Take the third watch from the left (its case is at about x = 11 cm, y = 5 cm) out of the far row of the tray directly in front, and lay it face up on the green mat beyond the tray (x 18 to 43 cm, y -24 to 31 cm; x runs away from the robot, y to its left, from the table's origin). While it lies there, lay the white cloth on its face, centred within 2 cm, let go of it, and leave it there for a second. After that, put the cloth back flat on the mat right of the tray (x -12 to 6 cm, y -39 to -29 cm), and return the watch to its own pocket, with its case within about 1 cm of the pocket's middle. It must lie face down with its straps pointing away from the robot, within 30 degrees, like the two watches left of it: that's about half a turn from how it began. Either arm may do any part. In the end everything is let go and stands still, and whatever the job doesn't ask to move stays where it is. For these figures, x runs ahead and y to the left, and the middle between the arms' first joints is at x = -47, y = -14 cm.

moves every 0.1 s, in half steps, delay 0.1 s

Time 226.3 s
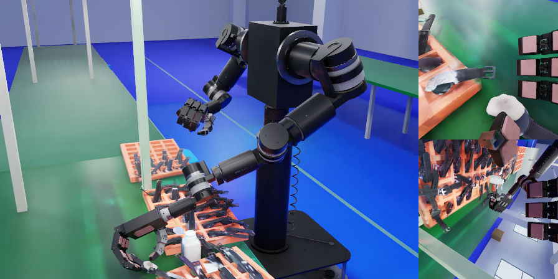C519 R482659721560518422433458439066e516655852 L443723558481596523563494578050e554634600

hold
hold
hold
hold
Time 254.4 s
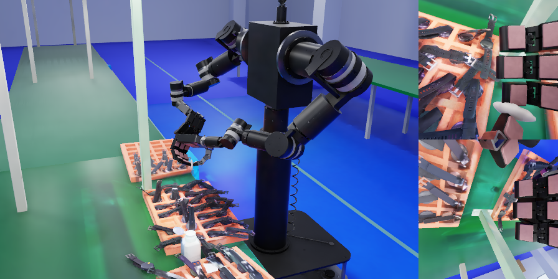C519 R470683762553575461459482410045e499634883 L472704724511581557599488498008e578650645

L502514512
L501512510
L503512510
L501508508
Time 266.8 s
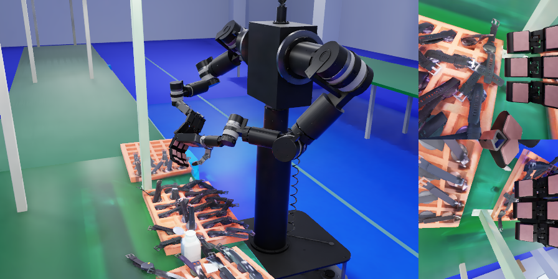C519 R470683762553575461459482410045e499634883 L471702720509582557599488501025e584650650

L497490480500496500500
L497492478500494500500
L496494476
L496494474498496500500e503508481
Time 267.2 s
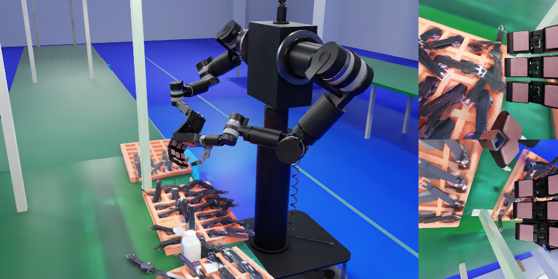C519 R470683762553575461459482410045e499634883 L471700715508582557599488503025e586650650

L496492472
L494494473498496502500
L494494473
L496494474498496500500
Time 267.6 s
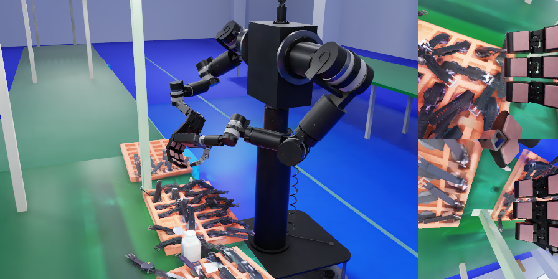C519 R470683762553575461459482410045e499634883 L470698709506582556599488507025e586651648

L497494478
L497494480500496502500
L494494475
L496496474500496500500e499506480
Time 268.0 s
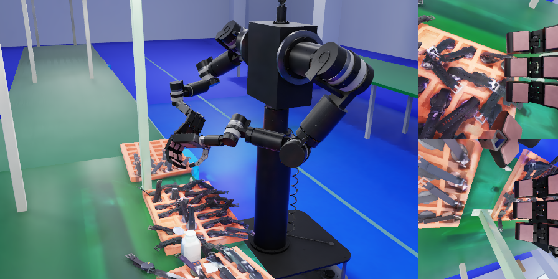C519 R470683762553575461459482410045e499634883 L469697705504583556599489509025e588652646

L494494473
L494494473496496501500
L494494473
L494494475500496500500
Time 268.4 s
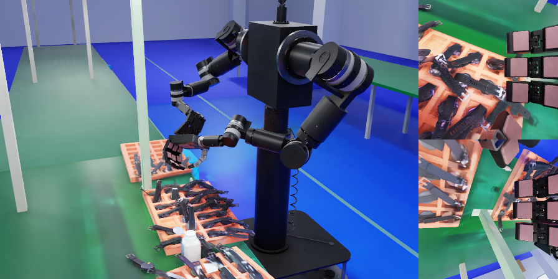C519 R470683762553575461459482410045e499634883 L468696699502583555599489512025e588653644

L494496477
L495498479500496500500
L492496475498494500500
L492496475
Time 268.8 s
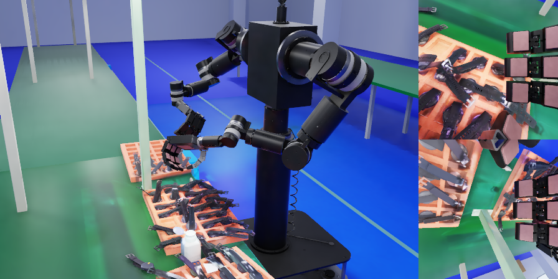C519 R470683762553575461459482410045e499634883 L466695693500584554598489516025e588653642

L492498475500496500500e493504479
L490498473498496500500e493502481
L490496473496496501500
L490496475
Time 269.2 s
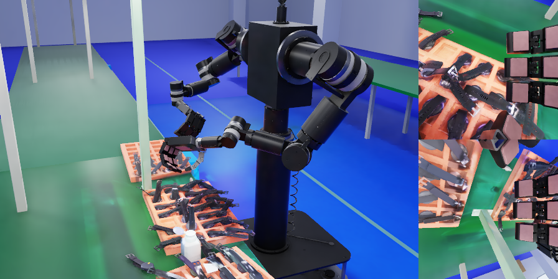C519 R470683762553575461459482410045e499634883 L464695688499585553598490519025e587654640

L490498475500496500500
L493498483
L494498485500496498508
L492498477498496498508
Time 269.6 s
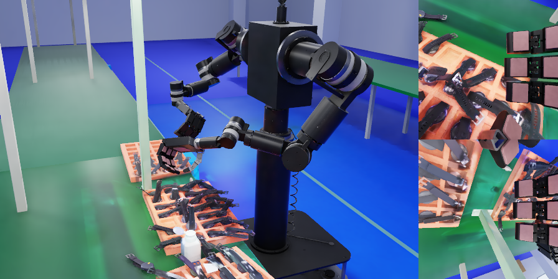C519 R470683762553575461459482410045e499634883 L463695683498585553597489522031e586654639

L490496475498496500500
L490498473498496500500
L490498473498496500500
L488498475500496500500
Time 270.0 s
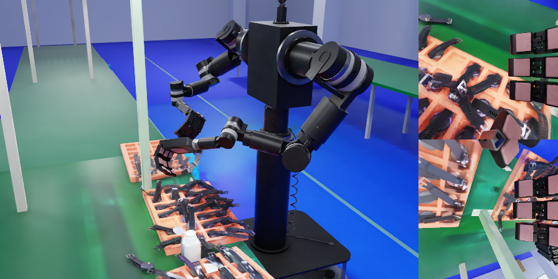C519 R470683762553575461459482410045e499634883 L460694678496586552596489524033e585653638

L488498475500496498500
L490498473498496498500
L493498481
R502504498502504500500 L493498481500496500500
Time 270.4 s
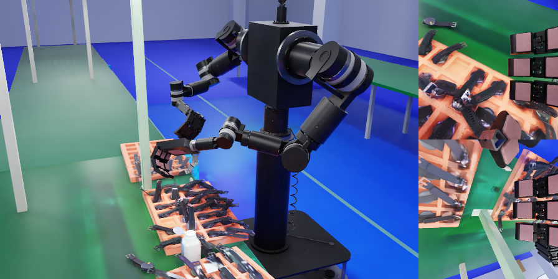C519 R470683762553575461459482410045e499634883 L459694673496586551596489527033e584653637

R505506495502508500500 L491498477500494500500
R507508495502508500500 L488498475
R507508495502508498500 L488498475498496500500
R507508495502508498500 L490498473498494498500
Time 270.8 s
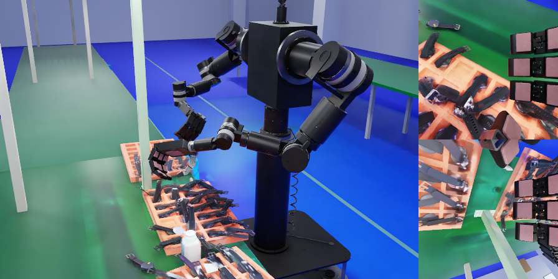C519 R471685760551575459454484413045e501635884 L456694668494586550595489530033e583653636

R507508495502508500500 L490498475
R505508495502508500500 L488496473498496500500
R507508495502510498500 L490498473
R505506495500506498500 L493498483500498500500
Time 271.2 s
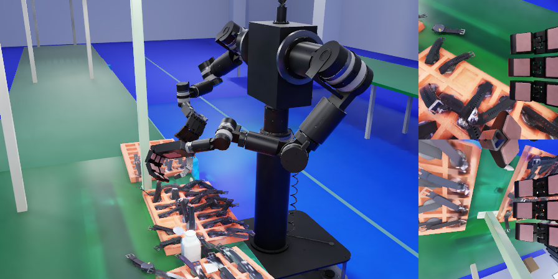C519 R472686759549575456447486416045e504635885 L454694662493587549594488533033e581652636

R505506495500506498500 L493498481498496498508
R505506495502508498500 L492498477498496498508
R507508495502508500500 L492498475
R507508493502508500500 L492500471498496500500
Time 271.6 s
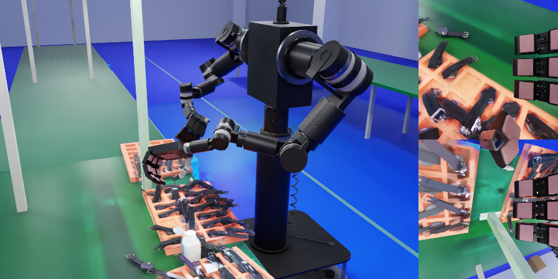C519 R473688758547575454443487419045e507636886 L453693657493587548593488535040e580652634

R509508493502508498500 L492498473
R507508495500508498500 L492498475498496498500
R507508495502508498500 L490498473
R507508495502508498500 L490498473498496498500
